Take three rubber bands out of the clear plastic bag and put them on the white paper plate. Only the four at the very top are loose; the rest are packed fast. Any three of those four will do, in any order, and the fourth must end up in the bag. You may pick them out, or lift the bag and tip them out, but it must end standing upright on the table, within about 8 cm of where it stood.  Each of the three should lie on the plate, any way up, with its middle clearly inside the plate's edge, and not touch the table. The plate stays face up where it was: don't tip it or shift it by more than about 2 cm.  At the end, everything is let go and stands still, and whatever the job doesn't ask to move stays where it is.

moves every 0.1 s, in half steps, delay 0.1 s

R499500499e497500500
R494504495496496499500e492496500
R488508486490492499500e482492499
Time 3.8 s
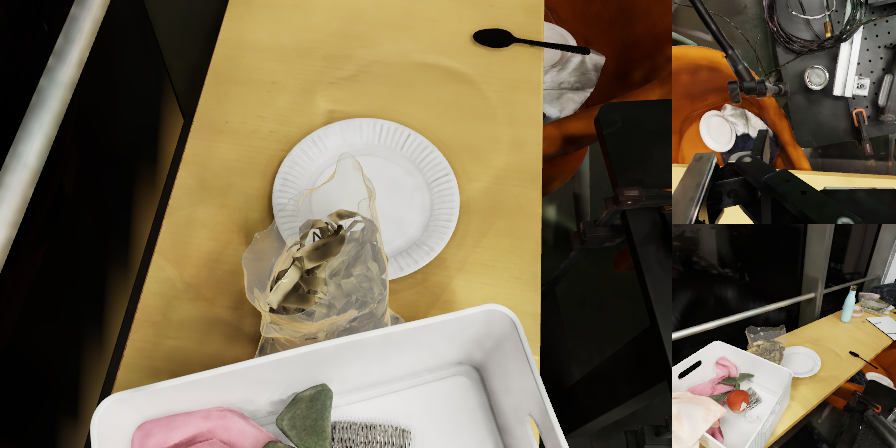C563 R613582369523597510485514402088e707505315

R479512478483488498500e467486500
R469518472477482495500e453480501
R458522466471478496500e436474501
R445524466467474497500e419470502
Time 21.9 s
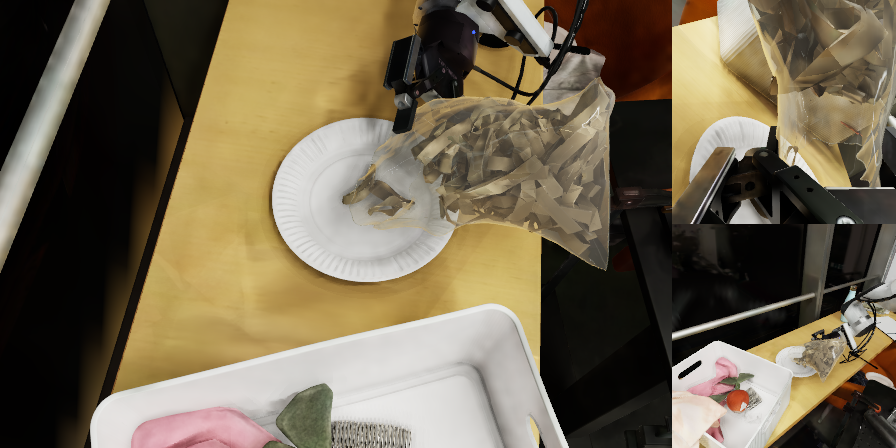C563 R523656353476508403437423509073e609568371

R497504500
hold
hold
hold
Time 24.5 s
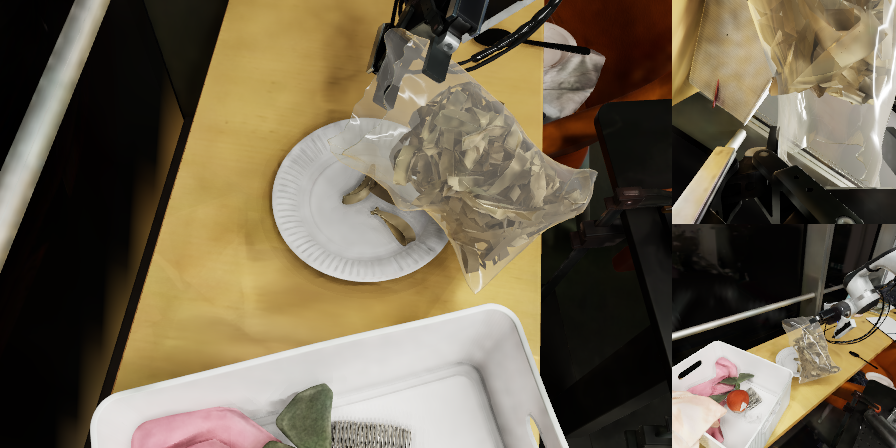C563 R513623346471510405557422474073e615542366

R443464453522512550490
R441468452522512550490
R440468453523512551490
R439468455523514551490
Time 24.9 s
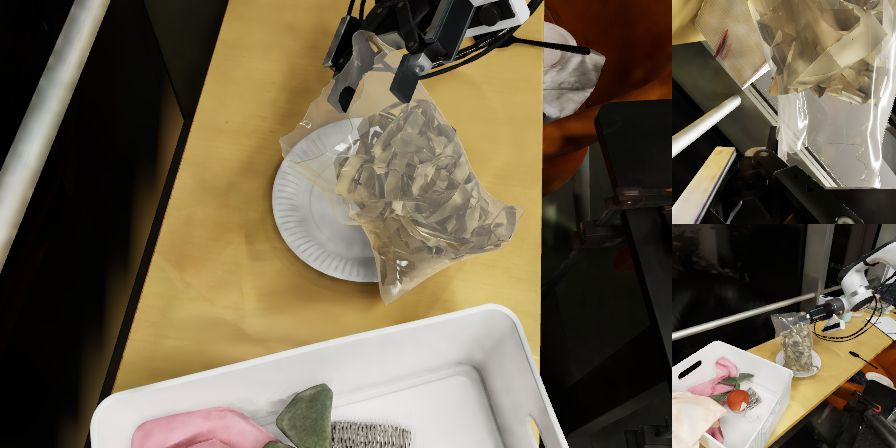C563 R503619339463511408572441463073e615538362

R437468456523514551490
R442468457522514553490
R444470457524512554490
R445474447522510544490
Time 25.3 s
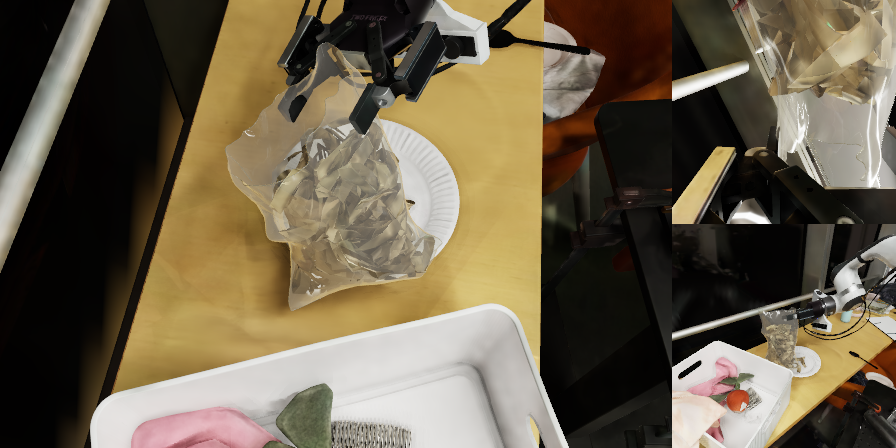C563 R493615332453510412581466453073e614535359

R446478437519508536490
R462482449511506524490
R471496443508504515490
R478510442505502510490
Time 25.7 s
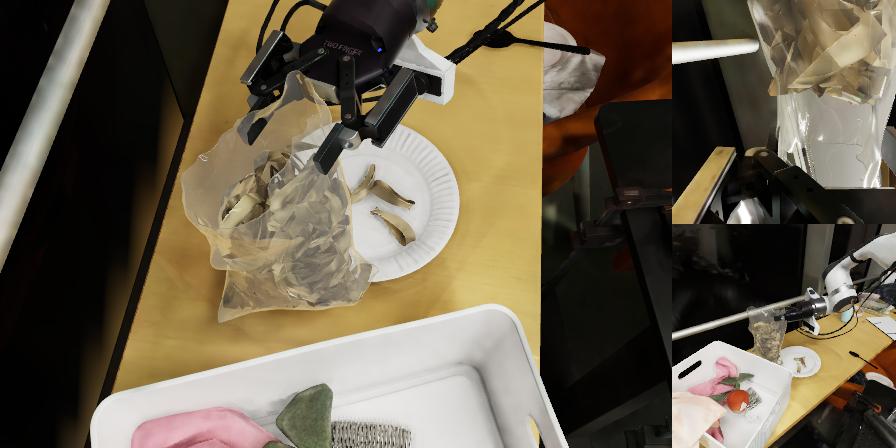C563 R486614322449509414583479449073e613535355

R482514451505502507490
R486528468503500506490
R488538486503500506490
R489542500502502507490
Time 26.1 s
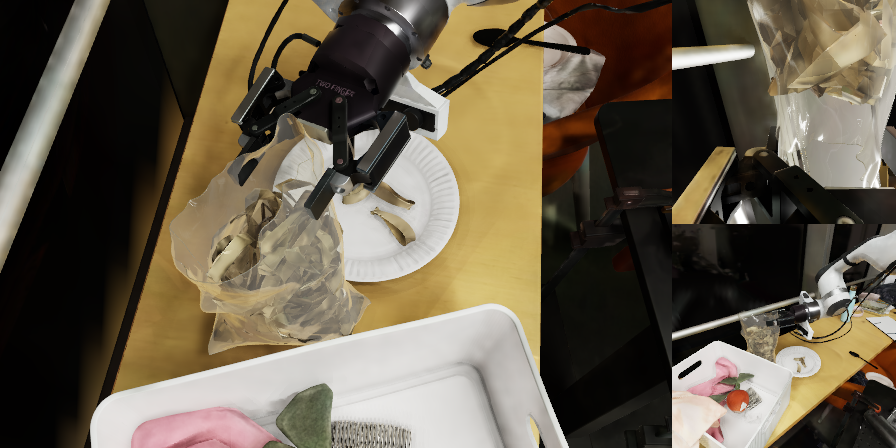C563 R486618315450510414583480449073e611536353

R488532508502502507490
R485526508500502508490
R483520509500502508490
R481516509500502508490
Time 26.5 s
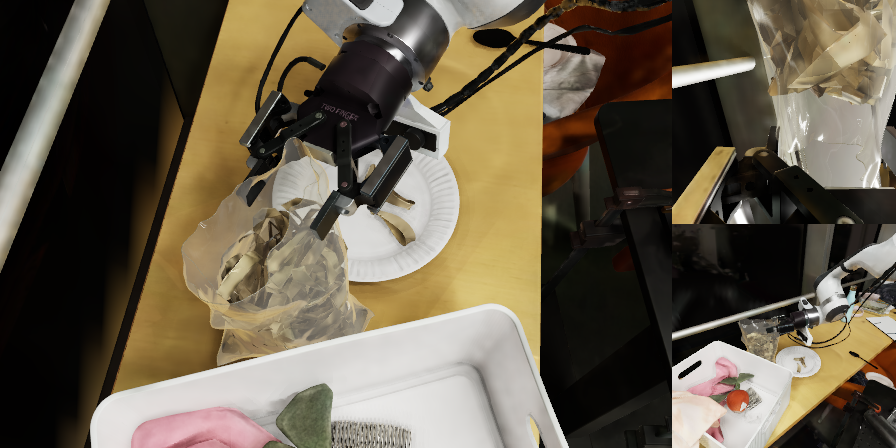C563 R487624315449510414583479448073e609538354

R479514511500500508490
R478512512500500508490
R478512512502500507490
R479514511502500507490
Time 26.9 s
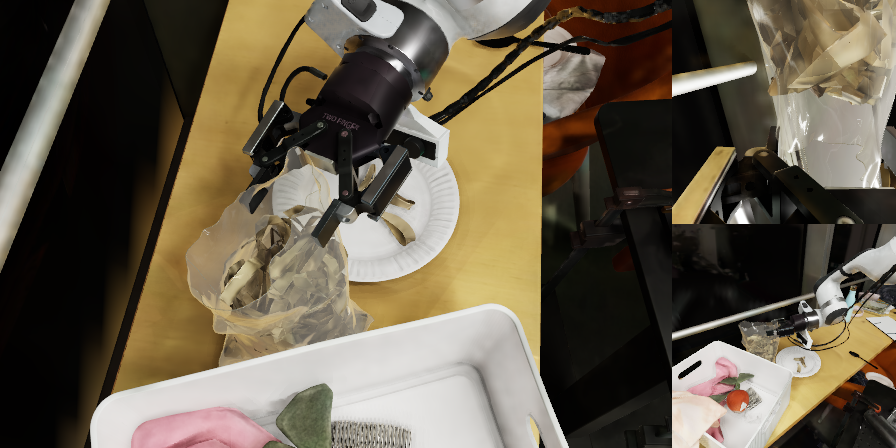C563 R487627315449510415583479448073e609540354

R481510509502500507490
R481506509502500507490
R482504508503500508490
R482504508502500507490
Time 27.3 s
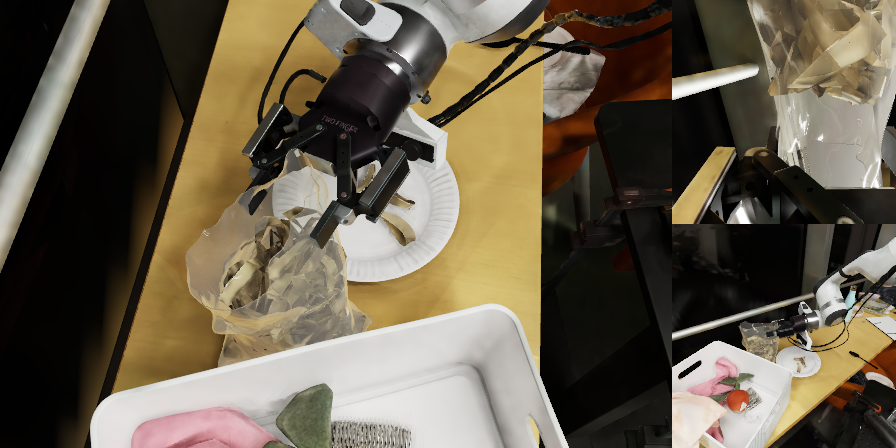C563 R486628315449510415583479448073e608541355

R482504508502500507490
R483504506502500507490
R489504503
R494502500
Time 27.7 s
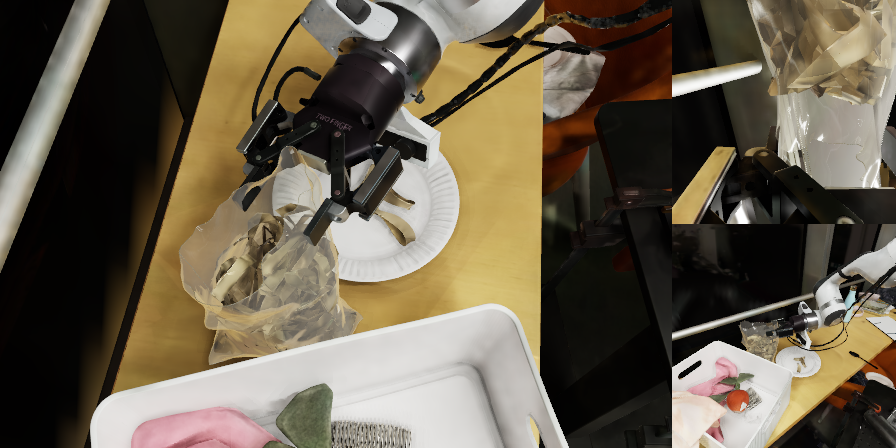C563 R484628316448509415583482447073e608543355

hold
hold
R504502498
R504502498
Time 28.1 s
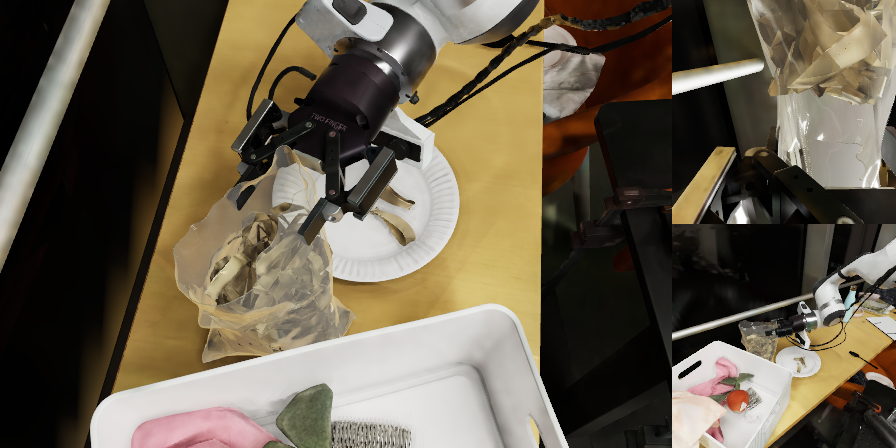C563 R484628316448508415583483448073e607544355

R504502498
R504502498
R504502498
R504502498
R504502498
R503502500
R504502501501498499515
R504502501501500499515
R506502503501500499515
R503502506499500499509
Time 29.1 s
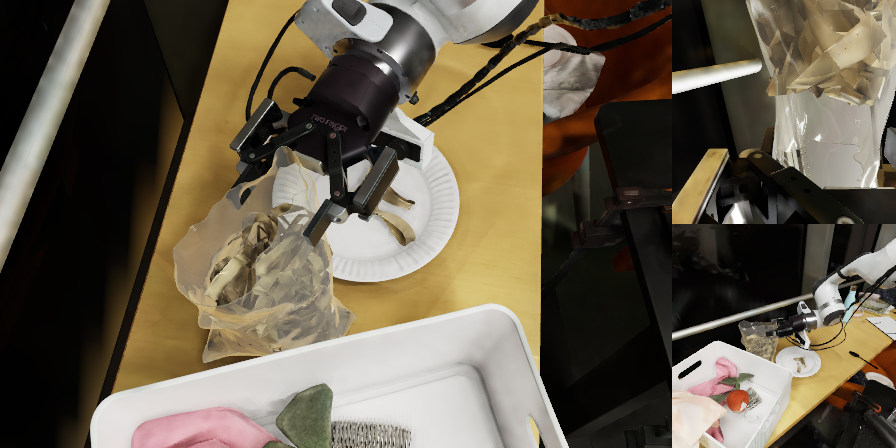C563 R484629316449509414584484448087e607544355

R518494530
R534486555
R534484555
R542476563
